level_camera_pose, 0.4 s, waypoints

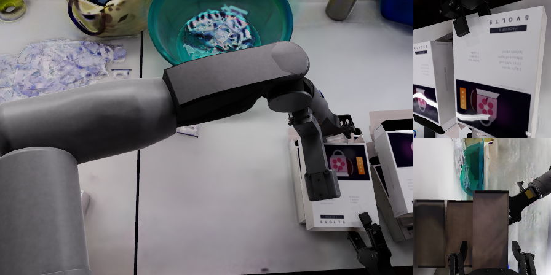R 284 678 111, -32 0 95, 0 -100 0, 69. L 258 656 276, 56 83 3, -83 56 -3, 39. Camera 803, 1 92 39, 100 -1 0
R571670278468500595500400500069 L564664319556583503417556497039

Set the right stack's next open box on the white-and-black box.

R571669278468500595500400500006 L564664319556583503417556497032
